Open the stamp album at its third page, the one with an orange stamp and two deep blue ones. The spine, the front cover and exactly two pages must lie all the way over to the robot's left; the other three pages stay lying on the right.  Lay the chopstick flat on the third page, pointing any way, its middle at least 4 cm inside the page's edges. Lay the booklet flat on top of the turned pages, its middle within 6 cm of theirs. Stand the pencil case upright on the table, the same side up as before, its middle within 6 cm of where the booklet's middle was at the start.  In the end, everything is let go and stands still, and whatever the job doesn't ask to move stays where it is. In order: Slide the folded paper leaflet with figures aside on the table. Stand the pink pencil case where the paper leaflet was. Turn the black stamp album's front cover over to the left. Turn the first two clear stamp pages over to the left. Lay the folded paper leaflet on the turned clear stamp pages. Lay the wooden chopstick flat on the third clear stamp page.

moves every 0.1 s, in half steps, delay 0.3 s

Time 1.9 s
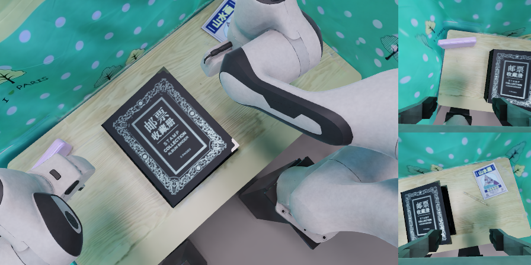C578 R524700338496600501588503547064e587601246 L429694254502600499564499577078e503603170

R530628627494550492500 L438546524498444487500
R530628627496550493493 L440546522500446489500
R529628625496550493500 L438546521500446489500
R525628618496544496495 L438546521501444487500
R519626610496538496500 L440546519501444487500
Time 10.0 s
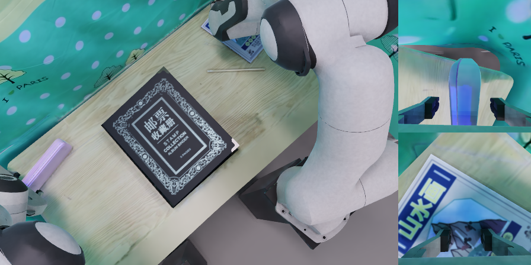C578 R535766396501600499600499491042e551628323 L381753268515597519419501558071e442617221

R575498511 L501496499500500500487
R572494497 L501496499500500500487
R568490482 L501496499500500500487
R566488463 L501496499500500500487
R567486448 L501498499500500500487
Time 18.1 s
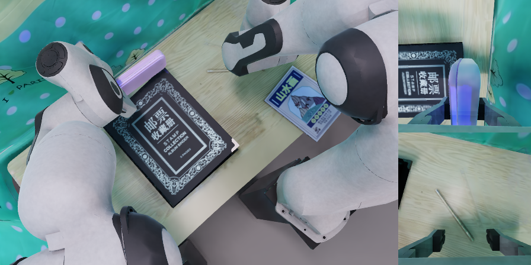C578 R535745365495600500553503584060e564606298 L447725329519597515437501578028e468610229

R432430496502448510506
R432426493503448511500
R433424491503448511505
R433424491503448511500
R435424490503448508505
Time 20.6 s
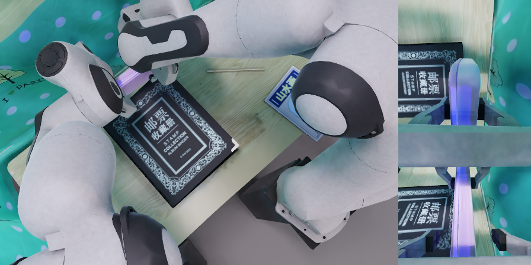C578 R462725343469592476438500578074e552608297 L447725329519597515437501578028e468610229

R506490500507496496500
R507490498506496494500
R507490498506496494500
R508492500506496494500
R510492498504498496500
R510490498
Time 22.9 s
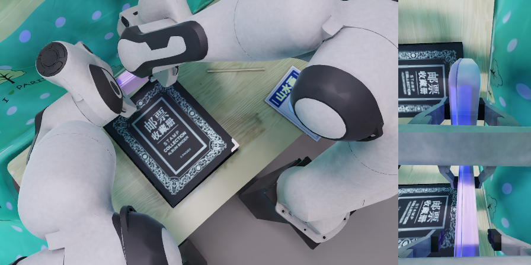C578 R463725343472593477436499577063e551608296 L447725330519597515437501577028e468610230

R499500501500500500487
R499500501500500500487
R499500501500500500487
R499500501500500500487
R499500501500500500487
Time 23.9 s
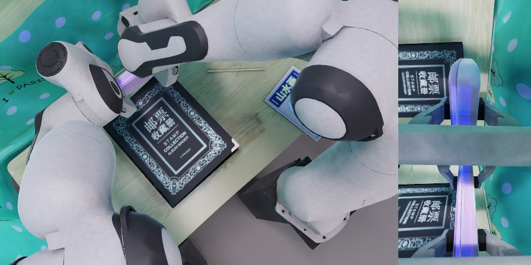C578 R463725343472593478436499577028e551608296 L447725330519597515437501578028e468610230

hold
L500500500501500501506
hold
hold
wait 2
L501502499500500500515
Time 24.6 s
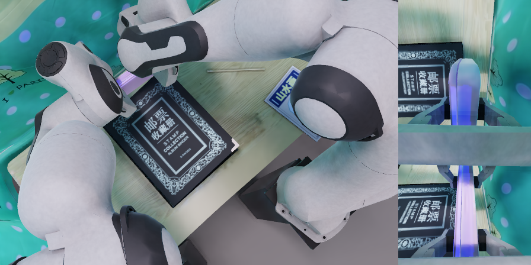C578 R463725343472593478436499577028e551608296 L447725330519597515437501577028e468610230

L501502499500500500515
L501502499500500500511
L501502496
L503502494
L503504494
L503502494499500499519
L503502497499500499519
L501500499500500500510
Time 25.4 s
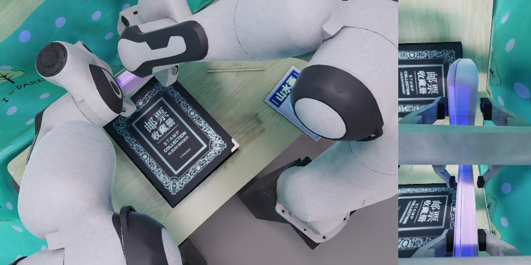C578 R463725343472593478437499577028e551608296 L447725330519597516437500577044e468610230

hold
hold
hold
hold
hold
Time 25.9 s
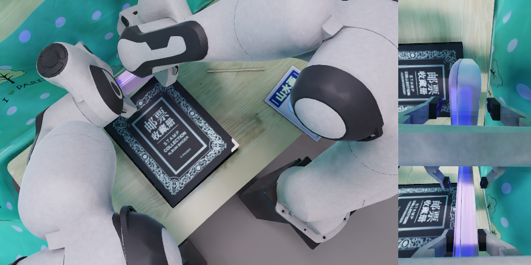C578 R463725343472593478436499577028e551608296 L447726330519597515437500577063e468610230

L496482496500500500512
L490466490500500500512
R522504518 L477430478500502500508
R543508536 L467396465500506500500
R569512555499502501500 L465396447504518501500
R587514565499504501500 L466408434509530503500
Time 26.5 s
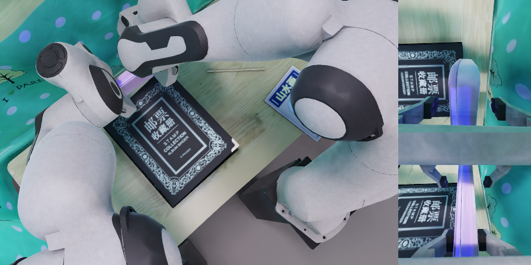C578 R463725343472593478437499577028e552608296 L446725329519597515436500577075e469609228

R604516570499512501500 L472438420511540503500
R616516570499518501500 L479464413511548503500
R626514569499526504500 L483478408511550503500
R630510567499530504500 L484482410511552503500
R636508567501534504500 L484480413513552504500
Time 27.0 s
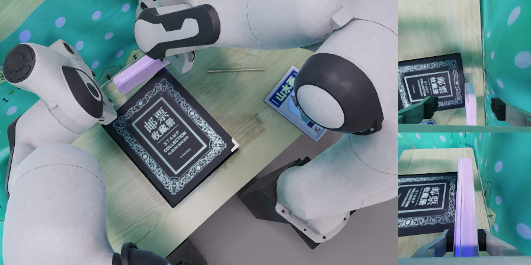C578 R473726353472594479439500580028e554608298 L440711323520596517445496584075e471604219

R637504568503536503500 L484476413514552503500
R637502568504538504500 L484474413514552503500
R637500568506538503500 L484472413514552503500
R637500568506538503500 L484472413514552503500
R636502567506538503500 L487472413516552501500
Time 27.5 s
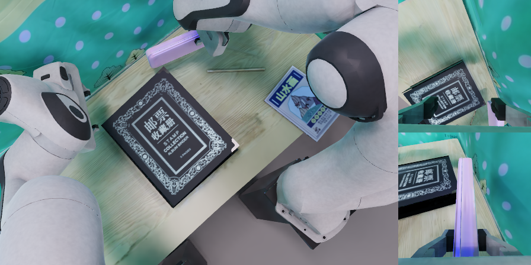C578 R499731370468593483459502591028e561608301 L436709308524595518478487597075e475601209

R634504568504538504500 L489472414516552501500
R631506571504538504500 L487472415517552503500
R619514570504534504500 L487472415517552503500
R606524572504532504500 L487474415517552503500
R572548558504524504500 L487474415516552501500
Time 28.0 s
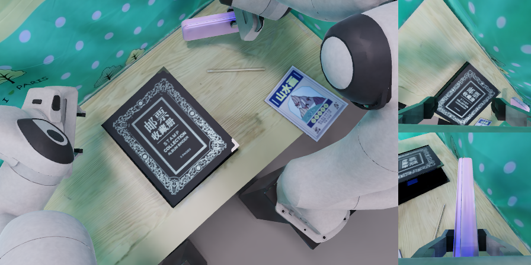C578 R526733385466594492483502598028e567609303 L431706293529594518511478597075e478599201

R545570543504518504500 L487474415514552503500
R517580528503510506500 L486474414514554503500
R502582518503504506500 L484476413514554505500
R497566514503502506500 L491476408513552504500
R496548516506502506500 L497476405513548504500
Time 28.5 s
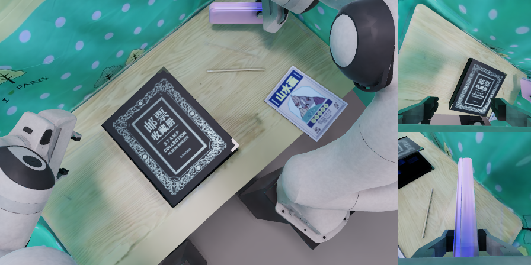C578 R544739394466594499500501600028e572612309 L428703280534592519541468585075e481598194

R495532514506502506500 L521472398511540500500
R496520513507502504500 L541470392511534497500
R497514511507502504500 L569466383511524491500
R497510511506502506500 L588464377511516488500
R499508510506500506500 L587466387510510490500
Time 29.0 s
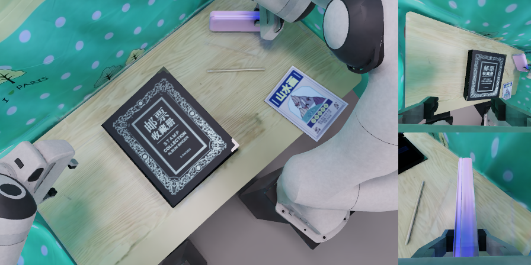C578 R544751394466594498501502600028e572618317 L426701266540590517563460566075e485598186

R497506509506500506500 L579470401508508494500
R497506509506502506500 L553480431507506498500
R499506507504502504500 L529488456504506501500
R499506507504502504500 L512494470500506503500
R502504507 L502498477497506503500
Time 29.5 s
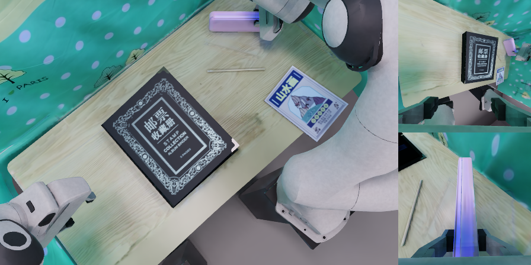C578 R544752395465594499500502600028e572619318 L439696249549585520563450559075e498601171

R500502506 L500498480497506503500
R501502504 L500498480497506503500
L500498483
L500496489
L501494493
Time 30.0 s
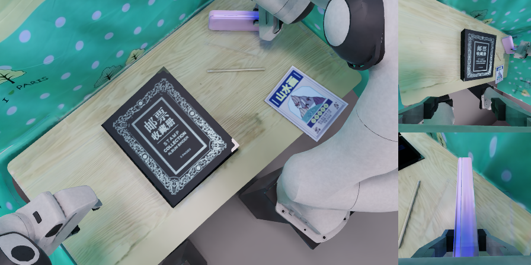C578 R544752396464593501501500600028e573619318 L442695246548585520564450558075e502604166

L501496499
hold
hold
hold
hold
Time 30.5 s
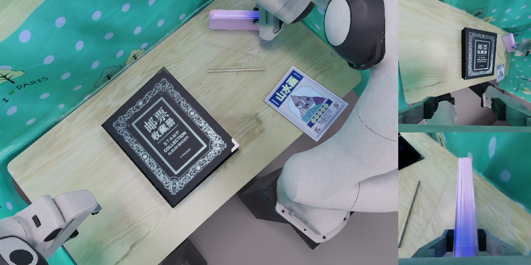C578 R544752396463593501501500600028e573619319 L442695244548586519566450557075e503604165

hold
hold
hold
R500502500500500500506
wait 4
R500502500500500500514
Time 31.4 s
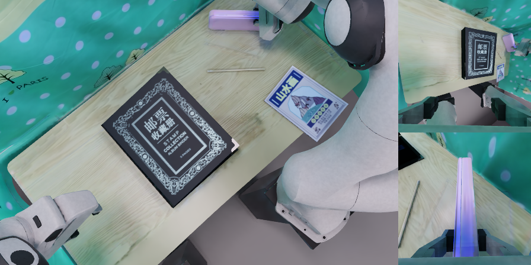C578 R544752396463593501501500600028e573619319 L442695244548586519566450557075e503604165

R500502500500500500514
R500500500500500500511
R500494500
R499488501
R500486500
R500488497500500500518
R501488496500500500518
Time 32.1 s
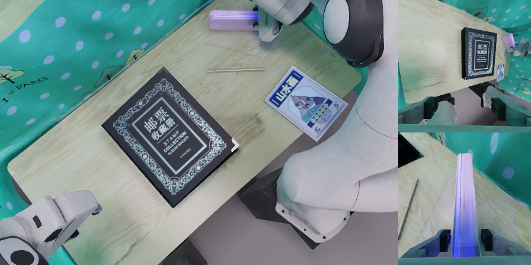C578 R544754396463593501501500600043e573620320 L442695244548586519566450557075e503604165

R500490494500500500510
R500490494
R500492494
R500494492
R500496492
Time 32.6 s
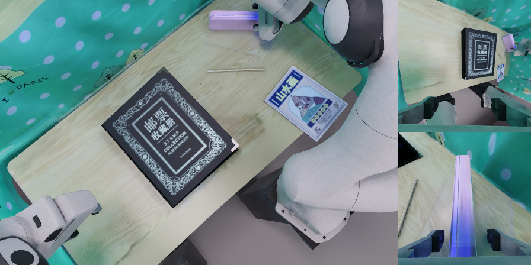C578 R544753397463593501501499600060e573620320 L442695244548586519566451557075e503604165

R500498489
R503482491499500499514
R504464493499500499514
R508424494497500500511
R514390494
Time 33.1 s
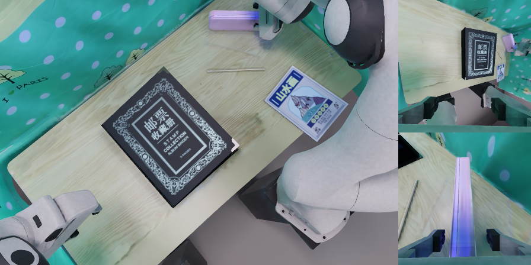C578 R544752396463593502501499600062e573619318 L442695244548586519566451557075e503604164

R507390479490510496500
R499402460483514492500
R479442435472522489500
R462476419464526488500
R450500413460530487500
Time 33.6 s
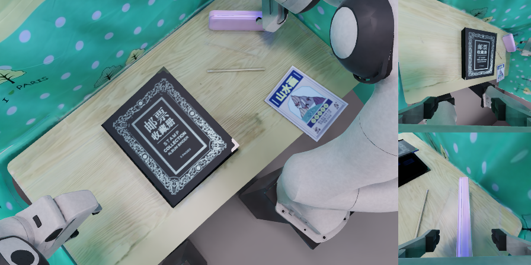C578 R544740396461592501502500600074e573613311 L442695244548586519566451557075e503604164

R448510413459530485500
R449510417457530484500
R450506419457530484500
R453502422460532484500
R453498422460532484500
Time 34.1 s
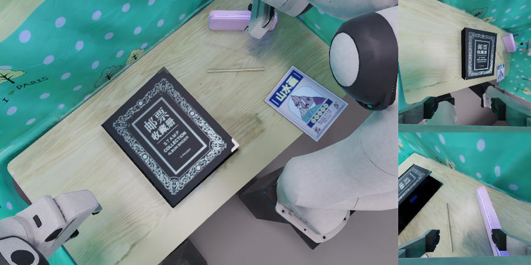C578 R534732380463592485520524595074e569607301 L442695244548586519566451557075e503604165

R452498420460532484500
R448496419460532487500
R443498420462534488500
R441500420460534489500
R438510423463528492500
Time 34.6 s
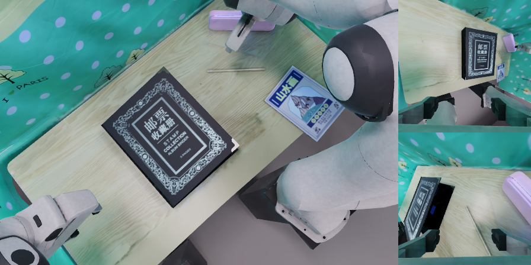C578 R525733366464588468538545581074e566606298 L442695244548586519566451557075e503604165

R436520425465524496500
R432536429469518503500
R428554433470512508500
R425566439473508510500
R424576446476504513500
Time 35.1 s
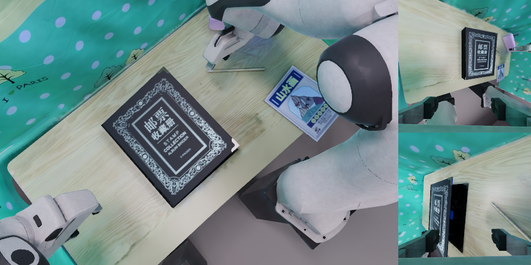C578 R513733350460579454553561559074e564605296 L442695244548586519566451557075e503604165

R426572453482500513500
R430566460487500510500
R430552469493500507500
R430540474
R439530483
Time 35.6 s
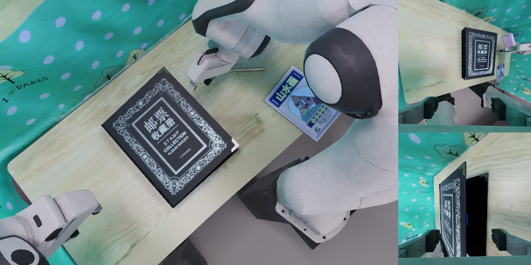C578 R500740335451568445551574545074e560609302 L442695244548586519566451557075e503604165

R449526490
R466524501
R478524509
R485524513
R486524514
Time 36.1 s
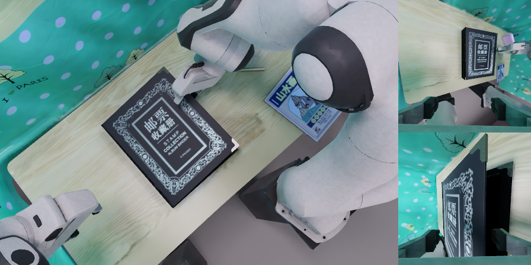C578 R490744326449564442548577543074e556612305 L442695244548586519566451557075e503604165

R486524514
R486520512
R489516509
R492510506
R497504503
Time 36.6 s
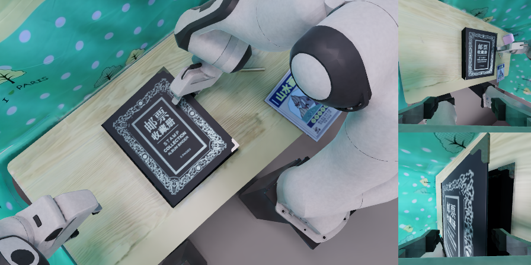C578 R489745327449564443548576543074e555612306 L442695244548586519566451557075e503604165

hold
R503494500
R506494500
R506494500
R506494500
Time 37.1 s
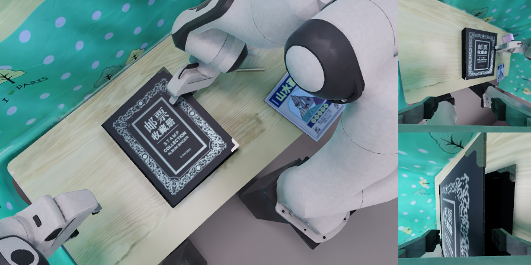C578 R487748328449564443548577542074e554615309 L442695245548586519566451557075e503604165

R504494499
R504494499
R504494499
R504494499
R506494497
R504496496
R506498494
R506498494
R506500494
R503500497
hold
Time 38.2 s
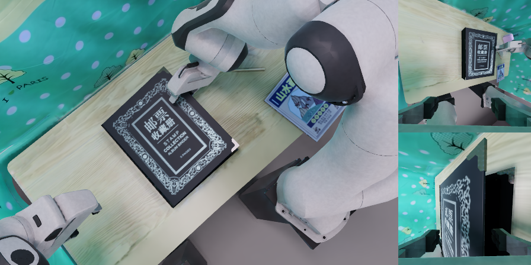C578 R487747328449564443548576543074e554614308 L442695245548586519566451557075e503604165

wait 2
R494488500
R490476499
R480454498499500499495
R472436495499500499495
R472420492500500497495
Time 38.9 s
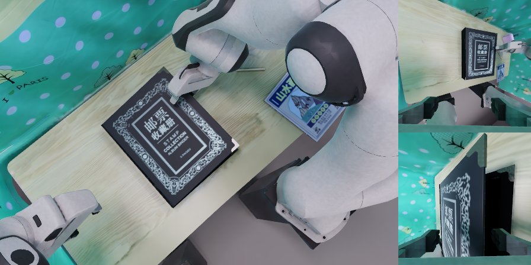C578 R487747328449564443548576543074e555613307 L442695245548586519566451557075e503604165

R474414489500500497495
R477412483500502497495
R480414481500502497495
R481422476499502496495
R477428475499502496495
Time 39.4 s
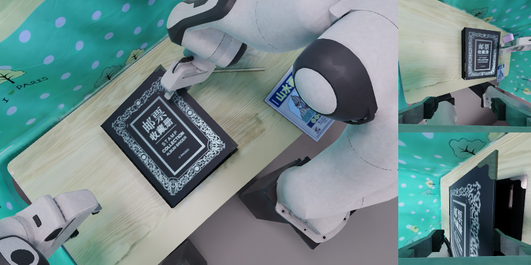C578 R483737328449564442547577543061e555609301 L442695245548586519566451557075e503604165

R474438472500502494495
R471446472503502494495
R468452469506504491495
R465456467507504487495
R458456463512504481495
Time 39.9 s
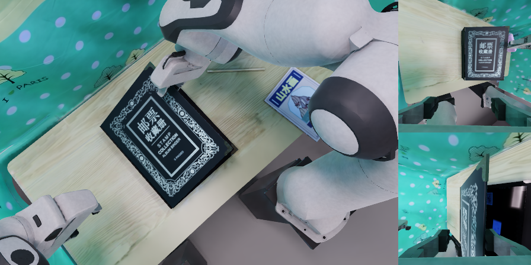C578 R479721324450565443548576545042e558603287 L442695245548586519566451557075e503604165

R455458460519504477495
R447458451526504470495
R440458447531504466495
R432458440533504465495
R425458442533504465495
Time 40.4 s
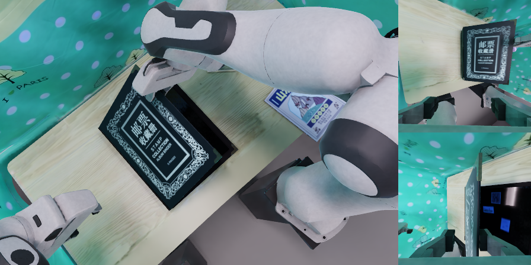C578 R472712318456573447554568549025e558600277 L442695245548586519566451557075e503604165

R420464442532504467495
R416470443529504467495
R411480445526502470495
R409486445524502470496
R404498447516502471495
